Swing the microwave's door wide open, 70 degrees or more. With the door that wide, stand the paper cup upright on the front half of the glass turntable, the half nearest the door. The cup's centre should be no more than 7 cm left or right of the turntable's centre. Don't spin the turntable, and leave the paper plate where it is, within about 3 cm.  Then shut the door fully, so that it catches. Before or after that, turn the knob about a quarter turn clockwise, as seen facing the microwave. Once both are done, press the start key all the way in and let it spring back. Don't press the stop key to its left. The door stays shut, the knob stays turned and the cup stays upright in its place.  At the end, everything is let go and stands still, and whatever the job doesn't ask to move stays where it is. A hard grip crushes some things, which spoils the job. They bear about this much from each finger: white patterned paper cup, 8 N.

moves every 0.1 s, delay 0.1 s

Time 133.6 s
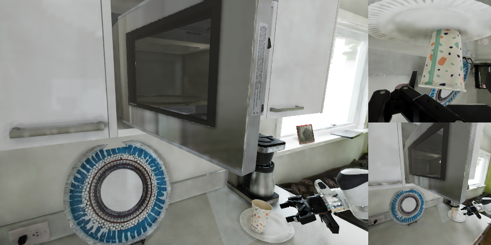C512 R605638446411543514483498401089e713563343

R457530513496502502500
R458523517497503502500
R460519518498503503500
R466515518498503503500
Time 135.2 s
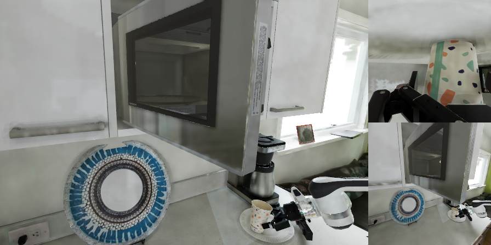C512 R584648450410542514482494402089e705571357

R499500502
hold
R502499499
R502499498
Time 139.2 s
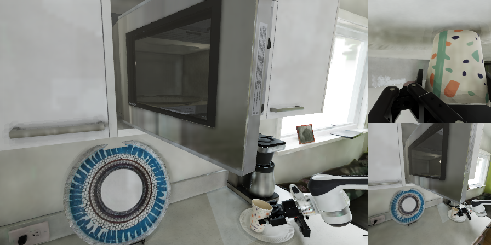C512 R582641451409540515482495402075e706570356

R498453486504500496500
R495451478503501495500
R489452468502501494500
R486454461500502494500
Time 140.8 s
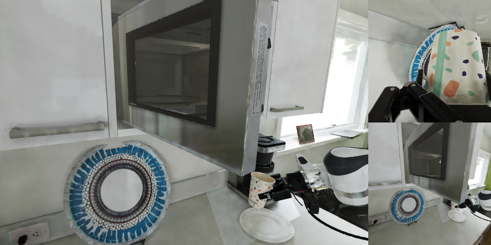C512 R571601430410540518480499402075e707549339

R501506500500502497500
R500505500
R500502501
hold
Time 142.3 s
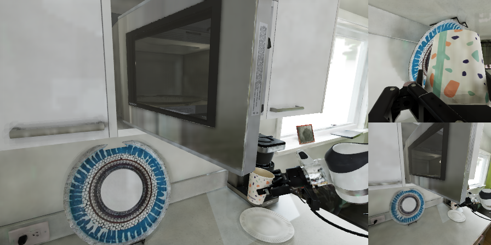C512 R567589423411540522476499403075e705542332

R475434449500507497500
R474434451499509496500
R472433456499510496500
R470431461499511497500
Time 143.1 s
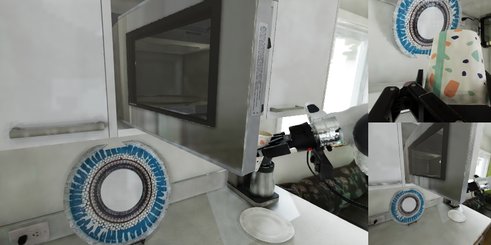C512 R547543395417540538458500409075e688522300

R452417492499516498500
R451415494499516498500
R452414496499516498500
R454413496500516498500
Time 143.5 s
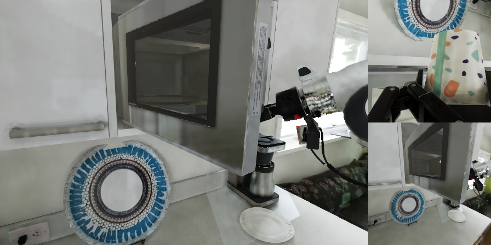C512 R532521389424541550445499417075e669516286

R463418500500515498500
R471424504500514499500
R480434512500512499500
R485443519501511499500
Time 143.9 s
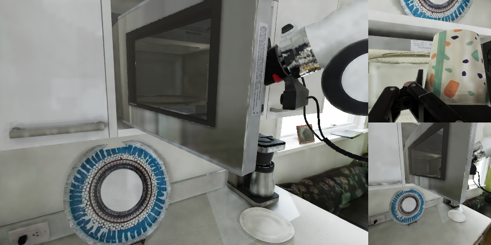C512 R521501387431542559434498425075e654513282

R483457528501509499500
R480469534501508499500
R474479544501507499500
R469484551501506499500
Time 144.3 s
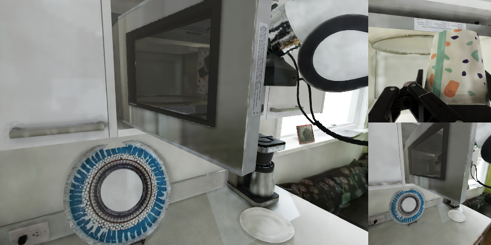C512 R515495395436543564428498430075e644512289

R466485557502505499500
R464484560502505499500
R465485559502505500500
R466485557501504500500
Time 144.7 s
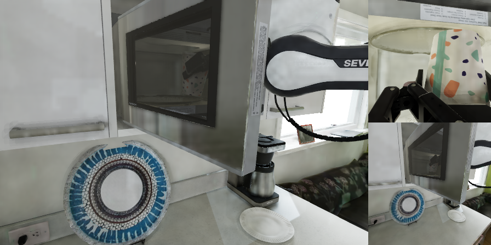C512 R505496411440543568425499434075e634511304

R470486551501503500500
R474487547501503501500
R476488544501503501500
R477490541501503500500
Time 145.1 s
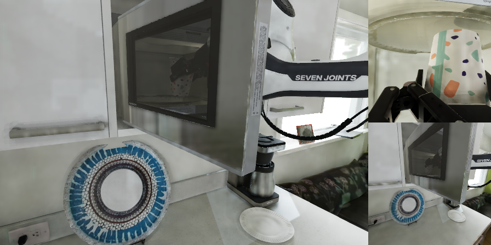C512 R497498425442543569423499436075e627514322

R479493533
R482495526502502500500
R489498517
R496500509503502500500
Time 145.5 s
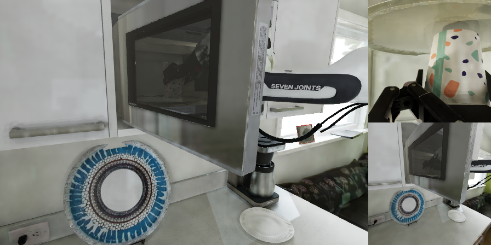C512 R490502434442544569423498437075e622518332

R501500502503502499500
R503500499504502499500
R504500497504502499500
R505501497505502499500
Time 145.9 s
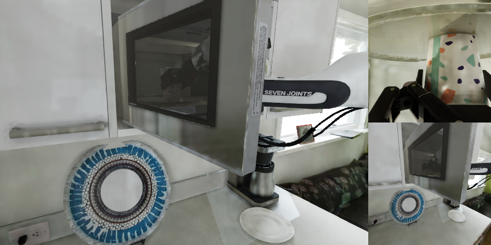C512 R489506435443545568422497437075e621520334

R506497497505502499500
R508493498505502499500
R509489497505502499513
R509487497505502499513
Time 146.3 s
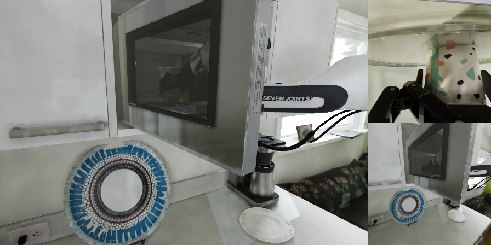C512 R488509435442545568422496437078e621520334

R509487497505502499511
R509487497505502499500
R509489497504502499500
R507493497503502499500
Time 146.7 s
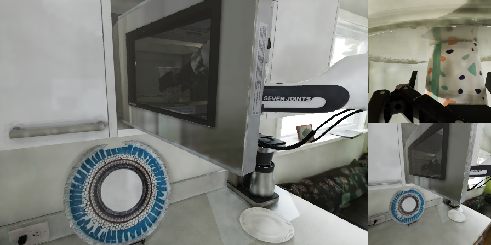C512 R489506435443543570422498438088e621519333

R504497497
hold
R499502500
R499502501
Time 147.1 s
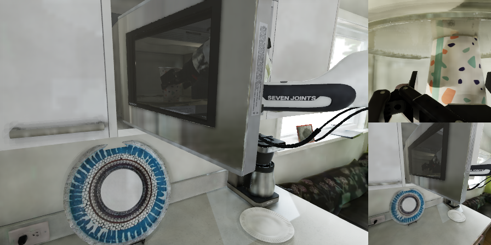C512 R491505434444542572421500439088e622518331

R498501502
R502500496
R505499491
R517498477
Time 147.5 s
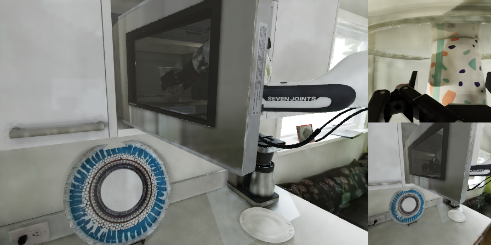C512 R491505434444542572421500439088e623517329

R528497464499499500500
R542496450499499500500
R553497439500498498500
R560499430502498497500
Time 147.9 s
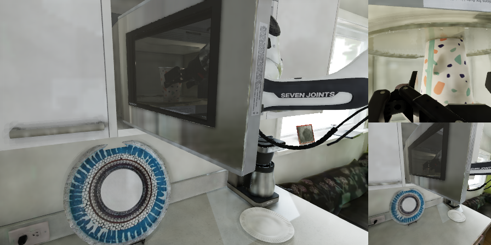C512 R496502423441541569423496437088e629513318

R564501425503499497500
R562504426503499498500
R557506428503499498500
R547507438502498498500
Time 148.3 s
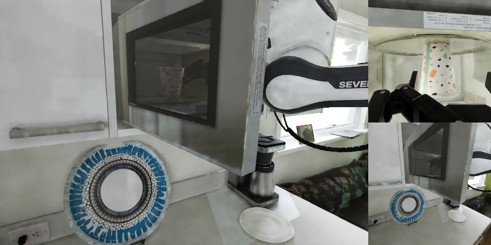C512 R513500403441540570423497436088e640511294

R537508447502497498500
R524508462502497498500
R514508473501497498500
R505507483501496498500
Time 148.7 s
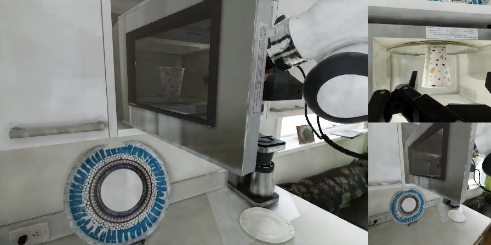C512 R524500391441538571423498437088e650513280

R498506490501496497500
R494504494501496497500
R491503495501496497500
R490502495501496498500
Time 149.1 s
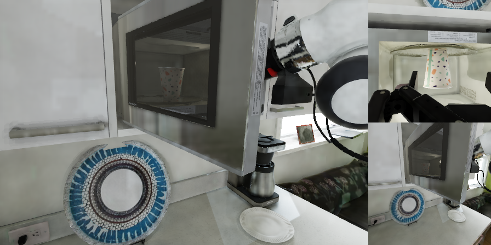C512 R526501390441538571422498437088e652515277

R490501495501496498500
R491501496500496498500
R492501497500497498500
R493501498
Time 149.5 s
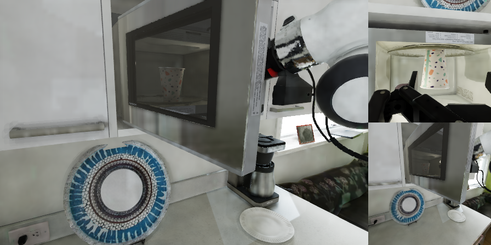C512 R525501388440539570424499435088e652514277

R494500500
R496499501
R498498502
R499497502
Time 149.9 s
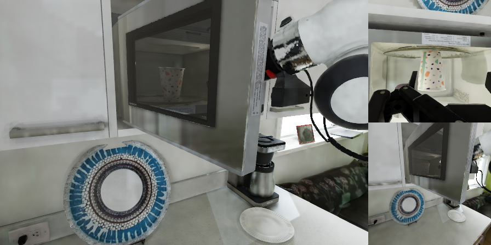C512 R523502388439539569425500434088e652514278

R500498501
hold
hold
hold
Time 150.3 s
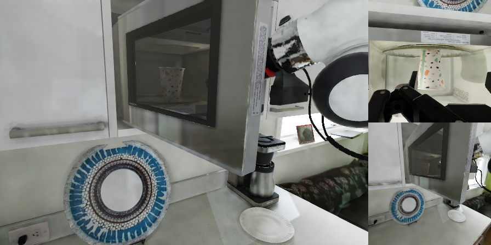C512 R523501388439539569425499434088e651514278

R502501500
R502501501
R502501501
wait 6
R503499492
R506499486501500501500
R514498467502499502500
R523498450503498503500
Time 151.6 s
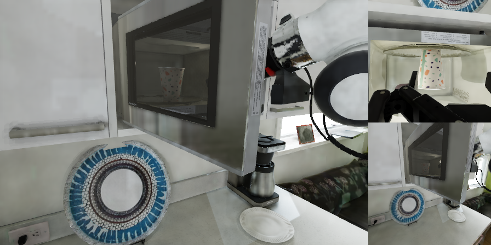C512 R523500387439538569425500434088e653515276

R533499429504497504500
R542501414505497505500
R549502406505497506500
R554504405505497506500
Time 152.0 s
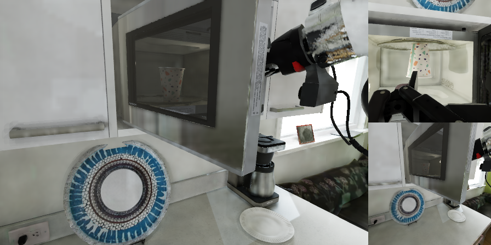C512 R530497365435533568428502430088e663523265

R554505407504498507500
R553506410504498508500
R545507418503498508500
R538507425502498507500
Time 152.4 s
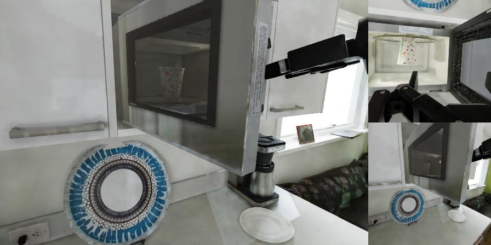C512 R542495337430525567431503428088e678538252

R517507435501499506500
R497505443500499505500
R472505449499500504500
R453503453498501504500
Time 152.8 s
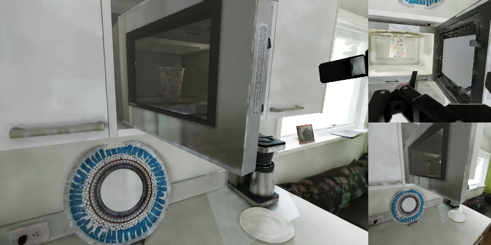C512 R544497316428521566433503426088e683549246

R447498464498502503500
R444494473497502503500
R449491495497502503500
R454490511496502503500
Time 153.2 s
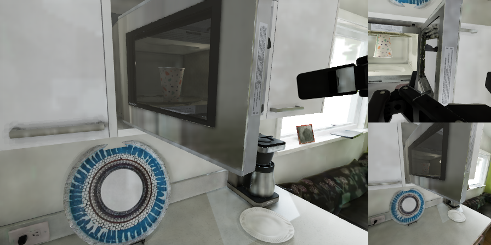C512 R529499305430520568431504428088e674548242

R461490530496502503500
R465489541496502504500
R476489542497501504500
R487489538498500505500
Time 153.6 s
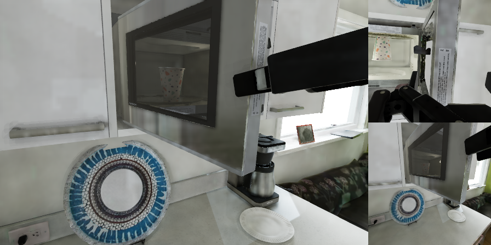C512 R520499316434522571427503431088e664543242

R505489530499499504500
R521489524500499504500
R540490529502500504500
R554493535503501504500
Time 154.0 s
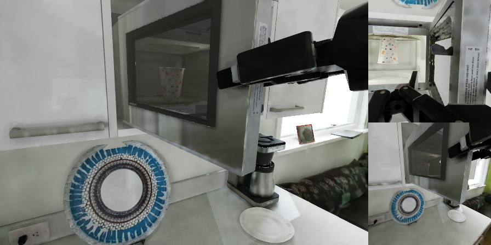C512 R522498325435523572426500433088e662540243

R565496546504503504500
R573497556505506504500
R572498565505507505500
R568499570506508505500
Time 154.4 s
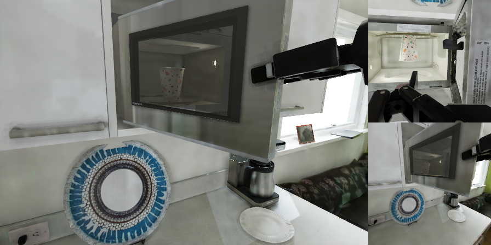C512 R539497341439521576422500438088e667542243

R561500575506508504500
R555500579506508504500
R546499585506508503500
R538499589506508503500
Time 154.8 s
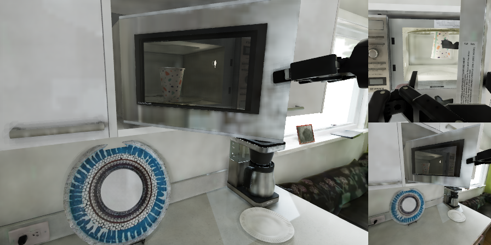C512 R555497363446516582416499445088e667540244

R527499593506508503500
R518499596505508502500
R508499598505508502500
R501497598505507502500
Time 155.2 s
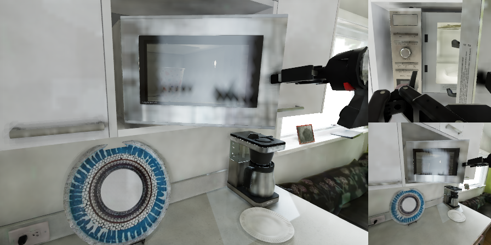C512 R564497390454512588411499454088e656532250

R491495592505506502500
R484494586505506502500
R481492573504504502500
R481491562504503503500
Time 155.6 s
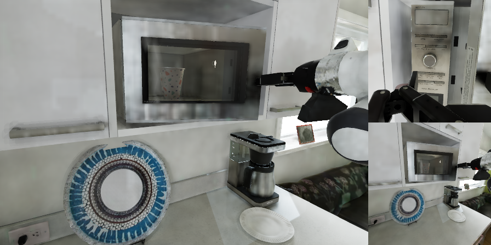C512 R563498415463509592407501462088e641522263

R483490549503501503500
R485489539503500503500
R485489529503499503500
R486490523503499503500
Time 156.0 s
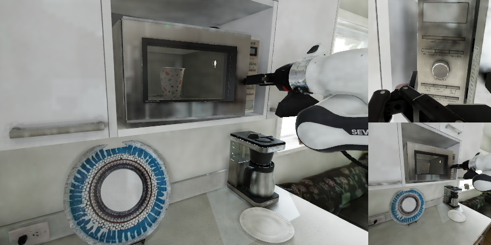C512 R560497429466508594406502465088e631517273

R485491518503498503500
R486492516502498503500
R486492516502497504500
R485492517502497504500
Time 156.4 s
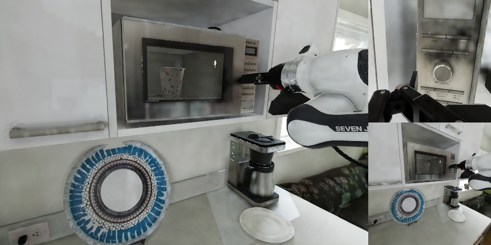C512 R558497433467508594406502466088e627517278

R486493516502497504500
R486493514502497504500
R487492512501497504500
R488492511501497503500
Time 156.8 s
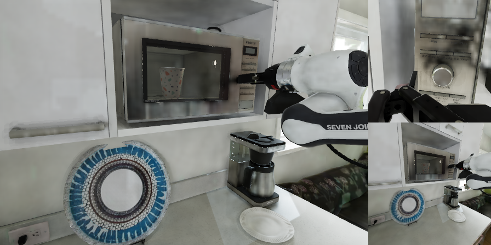C512 R557497436467507594406502466088e625516280

R488492509502497503500
R489493509502497503500
R500500500500500500500
hold
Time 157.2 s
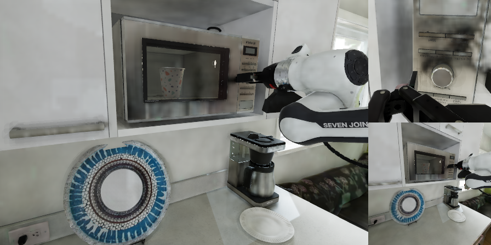C512 R556496437466507594406502466088e626516281

R500500499
hold
R503501495501497501500
R505501491503495503500
R510501487505490504500
R513502484506485505500
R512505488505484504461
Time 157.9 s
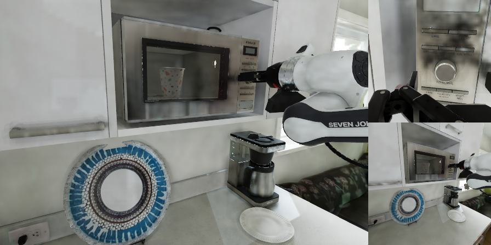C512 R560494434462503592408500462088e631514282

R508509494503484502461
R500511498502488501465
R494510497501492500474
R491508495501495500484
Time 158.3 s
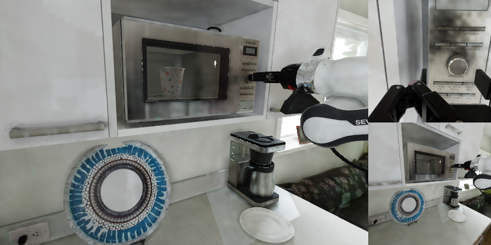C512 R564495435453501588412499453056e644512286

R491505493502496500494
R493504494502496500500
R494504494502497500500
R496504496502497500500
